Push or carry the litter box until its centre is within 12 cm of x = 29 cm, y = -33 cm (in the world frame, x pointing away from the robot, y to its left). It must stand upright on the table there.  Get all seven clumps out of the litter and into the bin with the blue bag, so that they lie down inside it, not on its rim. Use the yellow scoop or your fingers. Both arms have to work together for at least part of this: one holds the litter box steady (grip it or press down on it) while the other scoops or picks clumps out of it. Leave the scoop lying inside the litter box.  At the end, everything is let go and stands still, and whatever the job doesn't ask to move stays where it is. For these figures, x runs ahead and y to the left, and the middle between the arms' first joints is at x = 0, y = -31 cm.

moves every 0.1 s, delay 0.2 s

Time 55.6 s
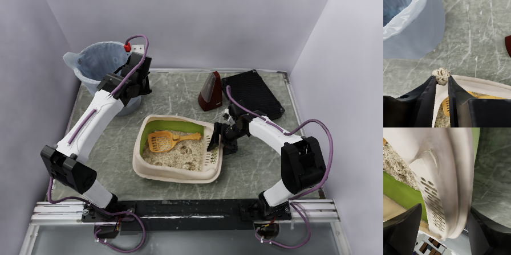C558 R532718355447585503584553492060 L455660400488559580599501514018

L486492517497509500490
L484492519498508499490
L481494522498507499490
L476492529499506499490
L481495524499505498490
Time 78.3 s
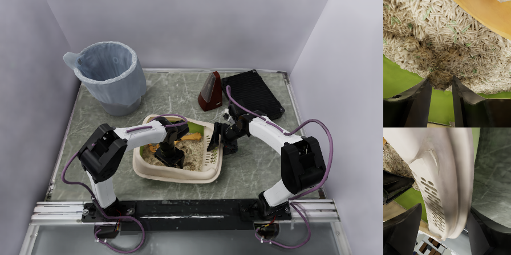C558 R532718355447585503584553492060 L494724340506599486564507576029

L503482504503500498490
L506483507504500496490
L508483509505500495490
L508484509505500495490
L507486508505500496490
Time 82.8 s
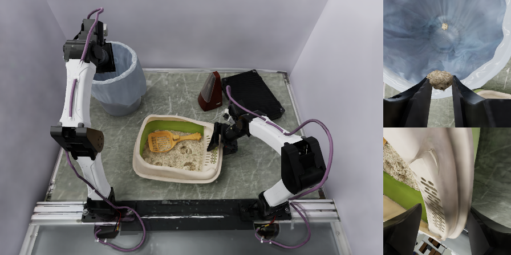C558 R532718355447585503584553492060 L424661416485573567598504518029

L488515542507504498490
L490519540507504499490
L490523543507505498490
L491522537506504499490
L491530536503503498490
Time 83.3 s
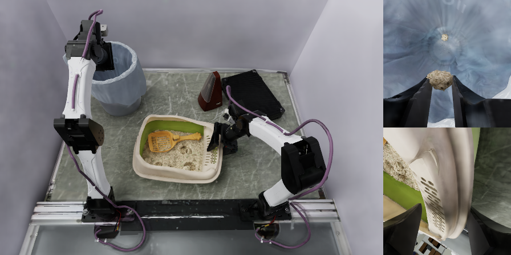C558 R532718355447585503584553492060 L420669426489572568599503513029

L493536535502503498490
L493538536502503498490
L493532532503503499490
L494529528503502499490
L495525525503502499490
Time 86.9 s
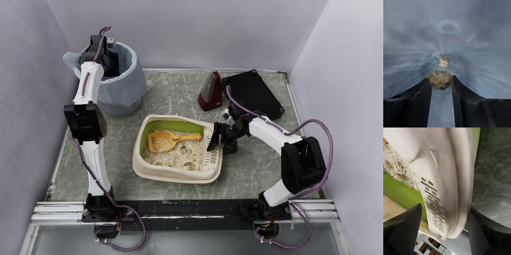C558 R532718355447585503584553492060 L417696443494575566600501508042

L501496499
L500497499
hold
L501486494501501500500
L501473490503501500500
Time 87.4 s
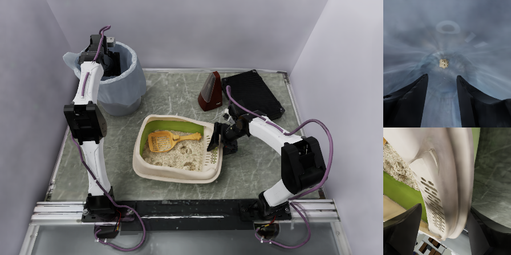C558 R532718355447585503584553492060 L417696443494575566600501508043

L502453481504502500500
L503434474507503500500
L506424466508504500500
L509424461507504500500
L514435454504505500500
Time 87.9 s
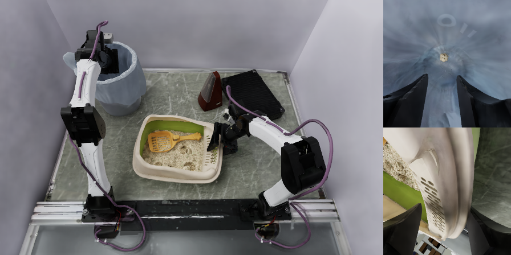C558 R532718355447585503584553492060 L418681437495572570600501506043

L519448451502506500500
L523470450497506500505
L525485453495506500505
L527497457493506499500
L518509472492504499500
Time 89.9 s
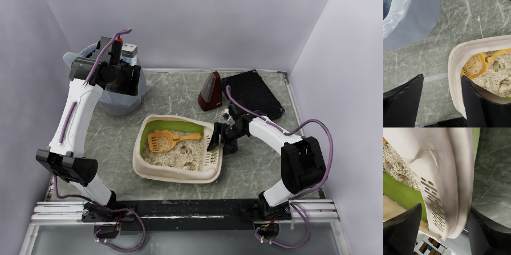C558 R532718355447585503584553492060 L451660387513579560598500478057

L516529477489500503500
L516530478489500504500
L516533477488500504500
L519538473486500505500
L515531479488500504500
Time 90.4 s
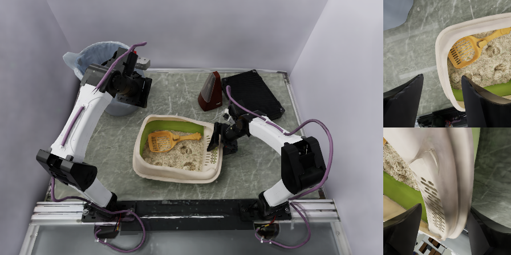C558 R532718355447585503584553492060 L458667379514585551596500474057

L515532478489499505500
L514535478489499505500
L517541474487500507500
L514533480489500505500
L514533481490500505500
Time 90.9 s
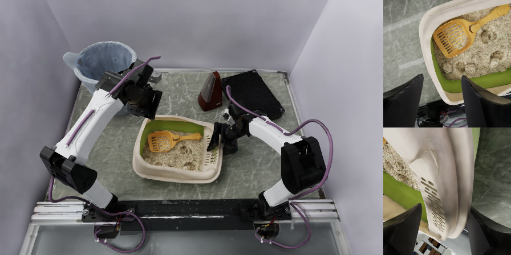C558 R532718355447585503584553492060 L467677368513591539595500468057

L513538481489499506500
L517545477488500507500
L515537483491500506500
L516538485491500506500
L515542486491499506500
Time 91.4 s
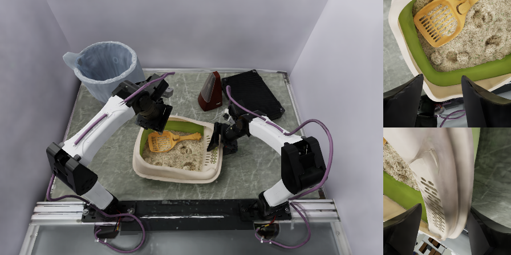C558 R532718355447585503584553492060 L475685359513595529592499462057

L517550482489499507500
L513544486490499507500
L514544486491500506500
L514545486492499506500
L513550483491499506500
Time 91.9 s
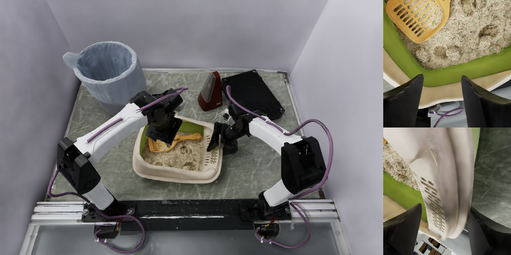C558 R532718355447585503584553492060 L481694353510597522591500458057

L511545485492499506500
L509543488493499505500
L505538492494498504500
L502537493494498504500
L501536492494498504500
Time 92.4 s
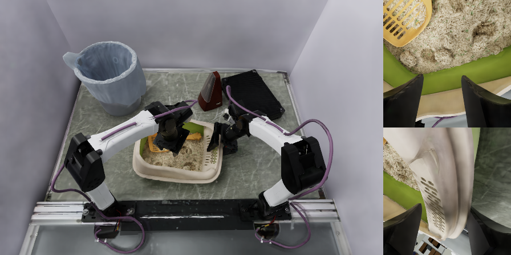C558 R532718355447585503584553492060 L486705349508598517590500456057

L501534492495499504500
L500530492495498504500
L500528492495499505500
L499528492495498505500
L497528492494498505500
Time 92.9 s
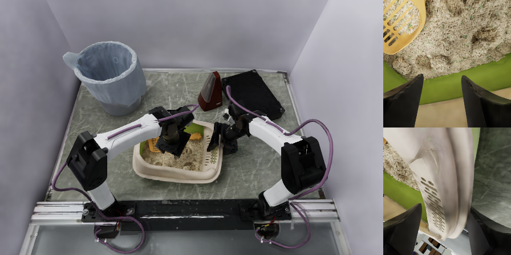C558 R532718355447585503584553492060 L487711349508598516590500456057

L496529491494498505500
L495525492495498505500
L495522491495499505500
L494520492495498505500
L494519492495498505500
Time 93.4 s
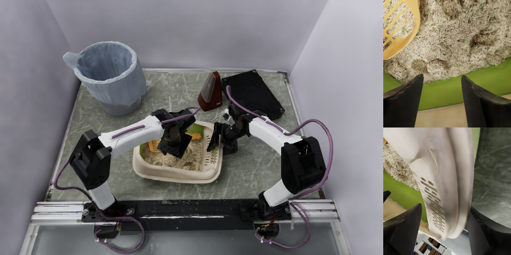C558 R532718355447585503584553492060 L488714349508599515590500456057

L493519492495498505500
L493519492495498506500
L494517492495499505500
L496510495497499503500
L497503498
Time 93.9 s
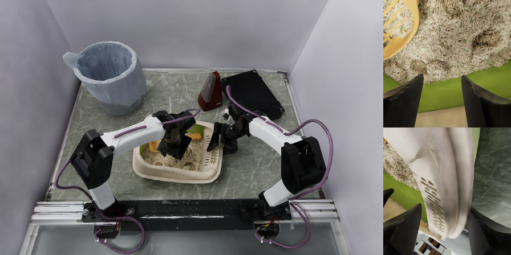C558 R532718355447585503584553492060 L487718347504599512590501457057

L499499500
L500498500
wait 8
L501513502
L501528504
L501529504
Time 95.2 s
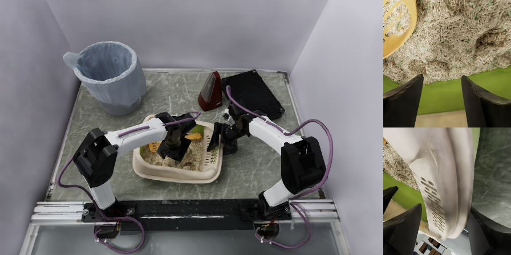C558 R532718355447585503584553492060 L487719346503599511591502458057

L503527505
L505524506
L504523505
L502522504
L502517503
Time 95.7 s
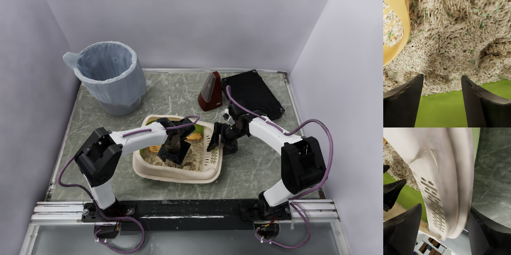C558 R532718355447585503584553492060 L487728346504599512591501458057

L502513503
L501511503
L500510502
L499510501
L498510500498501502500
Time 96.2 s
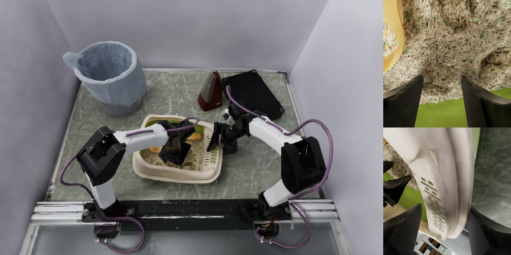C558 R532718355447585503584553492060 L487730347505599513591501458057

L498509500498501502460
L498508500498501502460
L498504500499501501460
L498502501500501501471
L498502500500500501471
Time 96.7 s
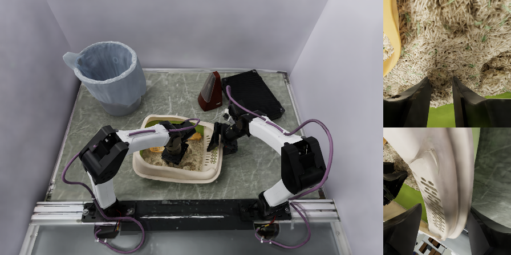C558 R532718355447585503584553492060 L487732347504599511590501457030

L498502500500500501471
L498500500
L498498500
L499488500
L499477500
L499458501
L501440502
L502446503
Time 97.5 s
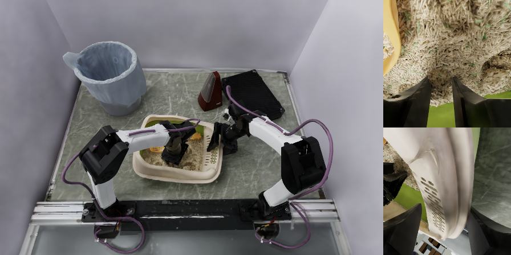C558 R532718355447585503584553492060 L487731346503599510590502457030

L499459500
L495474497
L495482497
L498482500
L501483502503500498490
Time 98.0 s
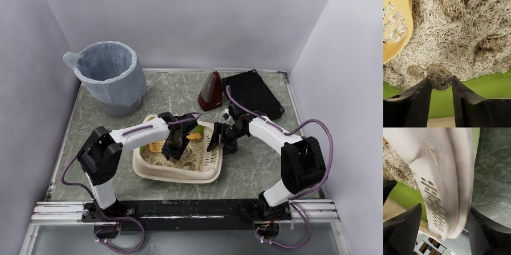C558 R532718355447585503584553492060 L487721347502600509590503457030

L503486503503500497490
L502493503
hold
L500503501
L500503501
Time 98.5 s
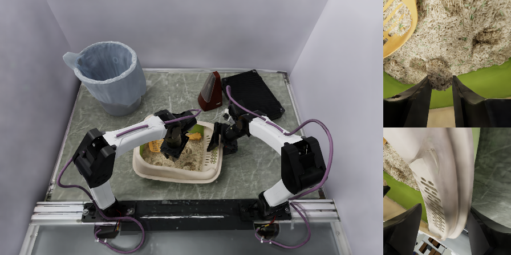C558 R532718355447585503584553492060 L488716347504599512590501457030

L500503501
L500503501
L500503501
L500503500
L499503500
L499503500
L499503500
L497491501
L496480503500499500490
L490458510504497499490
L484442516506496497490
L475433521509495496490
L467428523512495496490
L462431525513495496490
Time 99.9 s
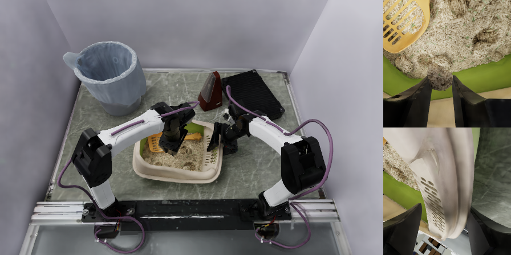C558 R532718355447585503584553492060 L486707352506599514591501460030

L460435526514495497490
L458441529515494497490
L457445531515494497490
L456447533517494496490
L455448535519494496490
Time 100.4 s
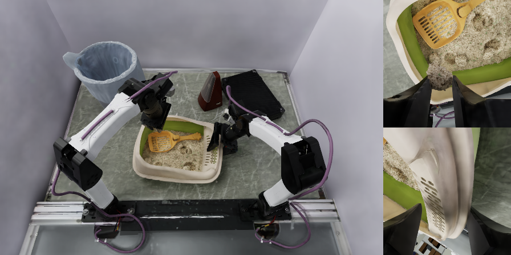C558 R532718355447585503584553492060 L472683365509595531595501470030

L461455533518495496490
L467461530517496497490
L474464530516497497490
L485472523513499497490
L486473527514499496490
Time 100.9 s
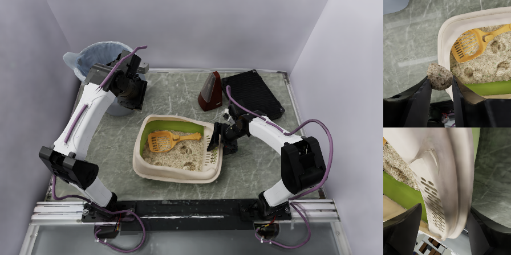C558 R532718355447585503584553492060 L455669377507588547598502481030

L485476532514499496490
L481475538516498495490
L487477533514499496490
L488479535514499496490
L488478538514499496490
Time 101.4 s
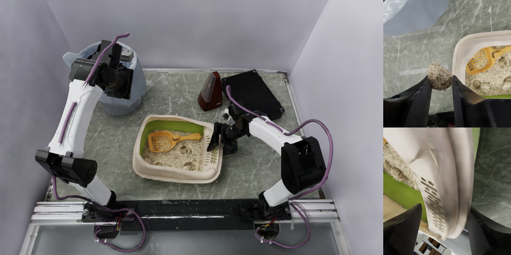C558 R532718355447585503584553492060 L444662386504582557599503488030

L482477544515498496490
L486480537514498497490
L488482538513499497490
L489483540513499497490
L484482547514498497490
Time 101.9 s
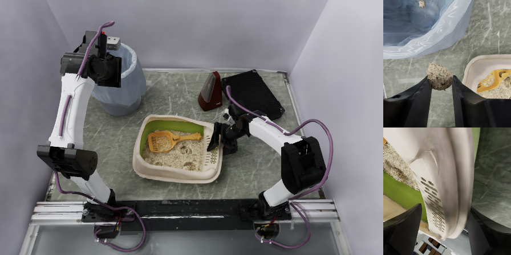C558 R532718355447585503584553492060 L435659397501576565600503495030

L487485540512499498490
L488489540511499498490
L490491541510499498490
L487491548511499498490
L490492540510499498490
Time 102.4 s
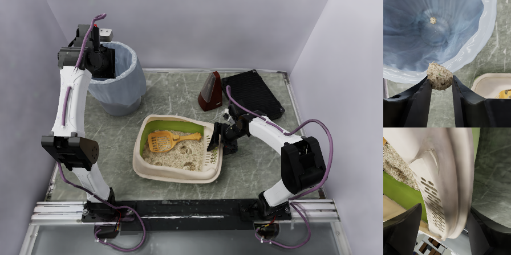C558 R532718355447585503584553492060 L428659409498572569600503500030

L491500538508499498490
L493504536507500498490
L492505543508499498490
L494502536508500498490
L495509534506500498490
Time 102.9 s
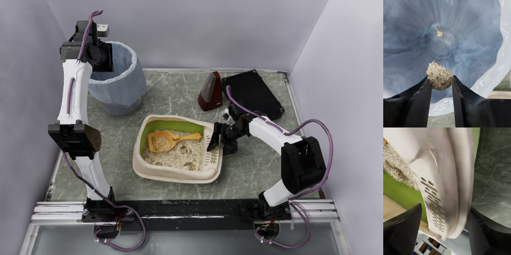C558 R532718355447585503584553492060 L423664420495572569600503504030

L496512532506500498490
L496515537506500499490
L497510532506500499490
L498515531506500498490
L498517529506501498490
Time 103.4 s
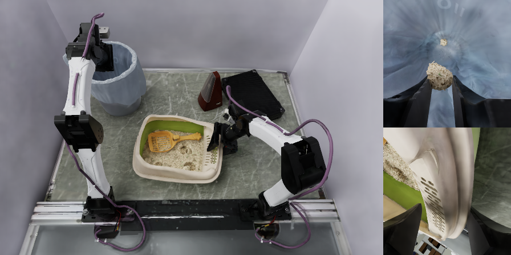C558 R532718355447585503584553492060 L419676430493574567600503507030

L498518530506500498490
L499519527504500498490
L500524524503501498490
L502520520503501498490
L502512519505501498490
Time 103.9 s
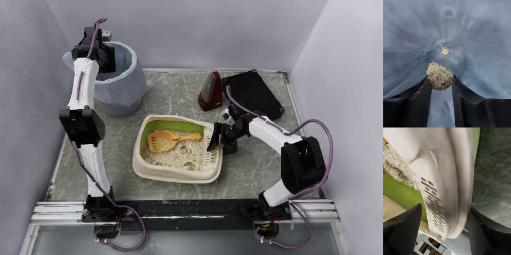C558 R532718355447585503584553492060 L417686436493576565600503508029

L501509518505501498490
L502511517504501498490
L502513515503501498490
L502512513503501498490
L503510513503501498490
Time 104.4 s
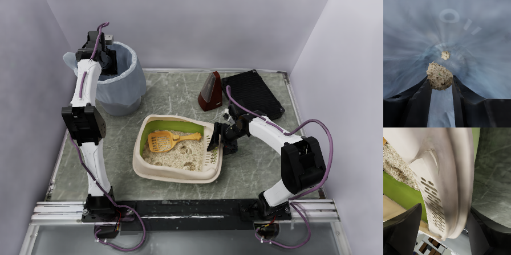C558 R532718355447585503584553492060 L416691439493576565600503508029

L503508513504501498490
L502508513504501498490
L503506512504501498490
L503503511504501498490
L503502510504501498490
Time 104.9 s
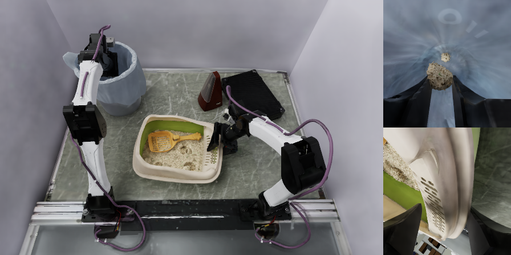C558 R532718355447585503584553492060 L416694440493576564600503508029

L503501509504501498490
L503500509504501499490
L503500508503501499490
L503499507503501499490
L503499506
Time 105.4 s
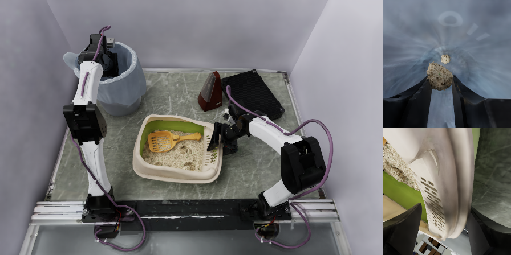C558 R532718355447585503584553492060 L416695441493575565600503508029

L503499504
L502500502
hold
L501502499
hold
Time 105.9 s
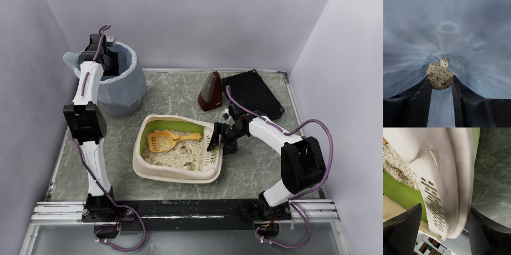C558 R532718355447585503584553492060 L417694443494574567600502508029

hold
hold
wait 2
L501499499500500500516
L501499500500500500516
L500498500500500500515
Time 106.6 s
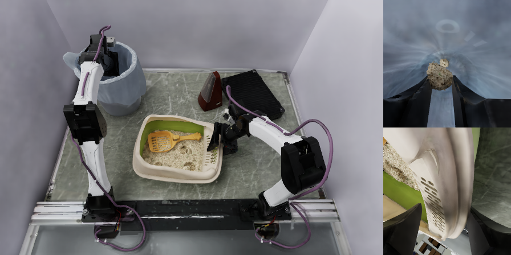C558 R532718355447585503584553492060 L417695443494574567600502507029

L500498500
L500498500
L500498500
L500498500
L500484496502500500500
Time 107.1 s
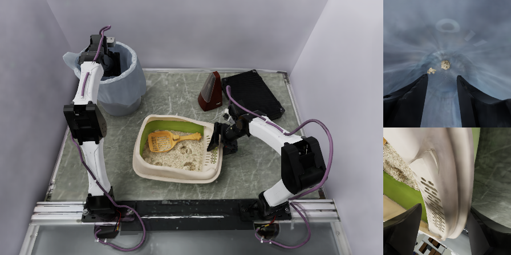C558 R532718355447585503584553492060 L417695443494574567600502507044

L500471492503500500500
L501450483505501500500
L502430475508501500500
L506415465509502500500
L505424469509501500500
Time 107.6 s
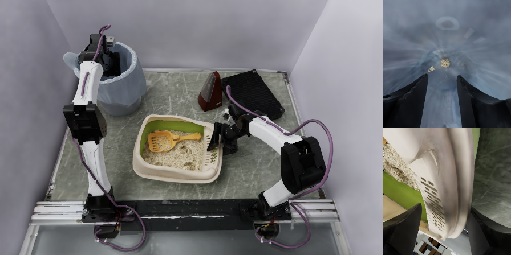C558 R532718355447585503584553492060 L417692441494575566600501507044

L506422465509502501500
L512434456506503501500
L517442446502503500500
L522451442500504500508
L524462442498504500508
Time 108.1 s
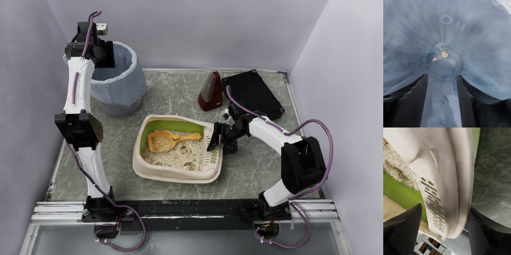C558 R532718355447585503584553492060 L418670432494569572600501507044

L525476445496504500506
L517491460495502500500
L517499462493501500508
L518502460492501500508
L521502453490501500506
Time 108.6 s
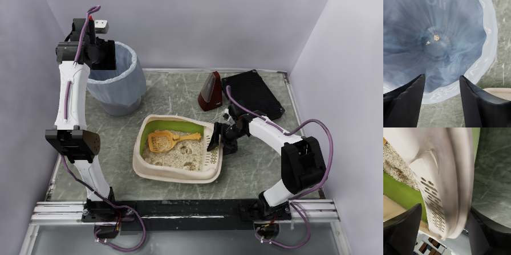C558 R532718355447585503584553492060 L427657414499569573600501500054

L514497460493500501500
L516496459493500501508
L516502458491499502508
L518510453488499502505
L512508461490498502500
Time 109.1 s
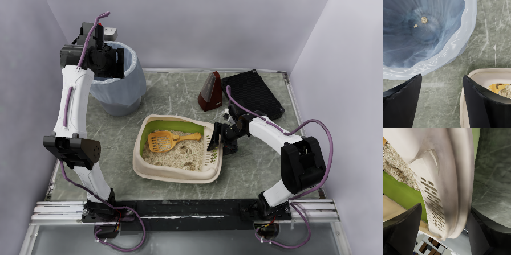C558 R532718355447585503584553492060 L436657402503575566600499496066

L513510461489498502500
L514511460489498502500
L517516455486498503500
L511512462489498503500
L513512463489498503500
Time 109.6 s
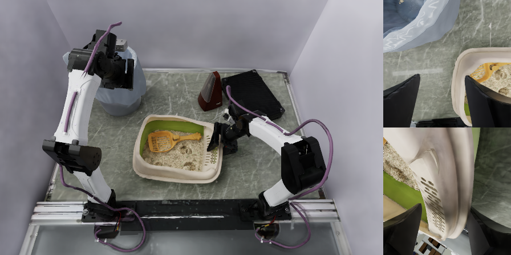C558 R532718355447585503584553492060 L443661392503583556600499495066

L512515462488498503500
L514519457485497503500
L509515464488498503500
L511516464488498503500
L510518464487498503500
